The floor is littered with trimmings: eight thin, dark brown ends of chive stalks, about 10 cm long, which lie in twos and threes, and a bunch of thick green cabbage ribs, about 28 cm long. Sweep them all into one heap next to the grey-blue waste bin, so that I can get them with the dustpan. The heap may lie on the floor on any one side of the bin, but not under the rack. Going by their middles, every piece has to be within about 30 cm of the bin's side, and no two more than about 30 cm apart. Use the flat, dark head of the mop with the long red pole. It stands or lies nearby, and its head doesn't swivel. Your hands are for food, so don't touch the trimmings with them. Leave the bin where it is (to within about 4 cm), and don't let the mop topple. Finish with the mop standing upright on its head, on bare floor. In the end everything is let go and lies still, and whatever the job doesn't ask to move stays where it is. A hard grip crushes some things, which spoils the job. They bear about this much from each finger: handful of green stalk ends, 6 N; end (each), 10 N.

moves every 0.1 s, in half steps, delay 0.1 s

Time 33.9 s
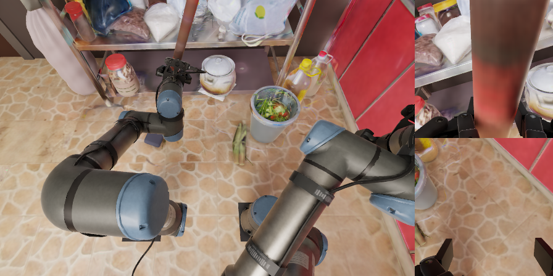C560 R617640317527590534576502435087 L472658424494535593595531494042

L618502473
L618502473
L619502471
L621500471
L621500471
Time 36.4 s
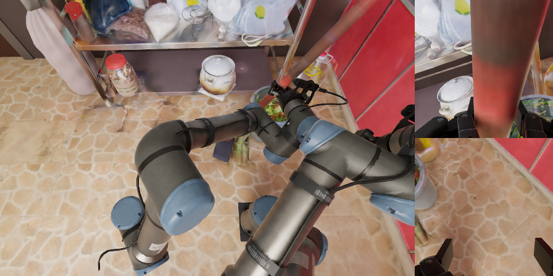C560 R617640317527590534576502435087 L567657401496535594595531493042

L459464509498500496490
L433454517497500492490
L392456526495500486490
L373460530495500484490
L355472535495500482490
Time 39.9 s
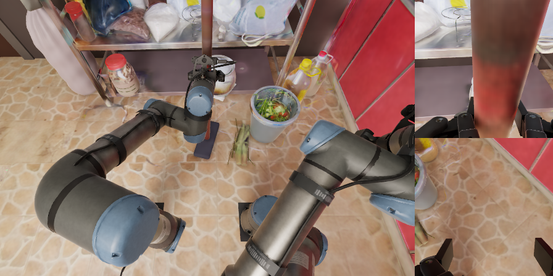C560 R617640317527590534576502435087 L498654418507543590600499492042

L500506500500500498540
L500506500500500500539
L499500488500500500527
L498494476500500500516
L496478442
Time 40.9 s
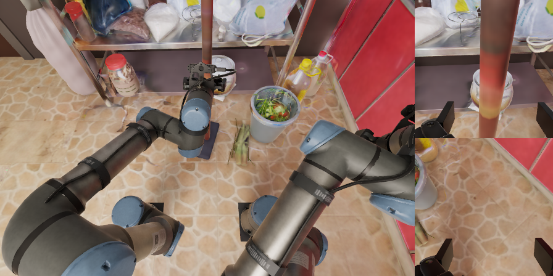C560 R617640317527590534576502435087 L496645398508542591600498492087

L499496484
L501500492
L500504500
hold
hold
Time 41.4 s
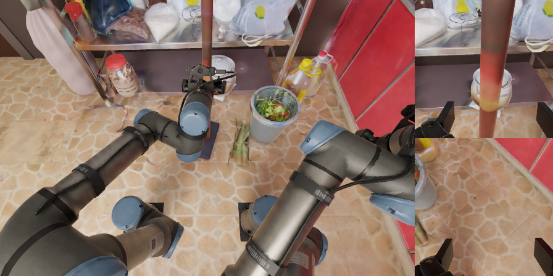C560 R617640317527590534576502435087 L496644396508542590600498492087

hold
hold
hold
hold
hold
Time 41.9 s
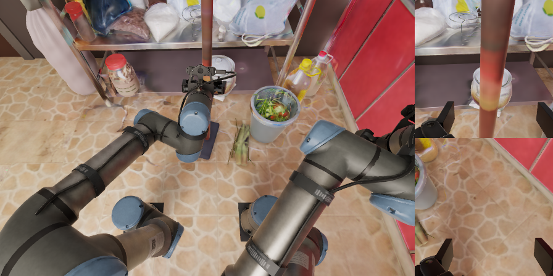C560 R617640317527590534576502435087 L496644396508542590600498492087

hold
hold
hold
hold
hold
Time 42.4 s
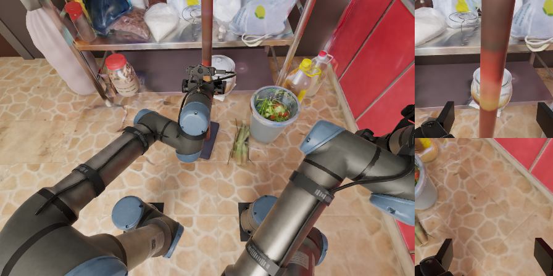C560 R617640317527590534576502435087 L496644396508542590600498492087

done
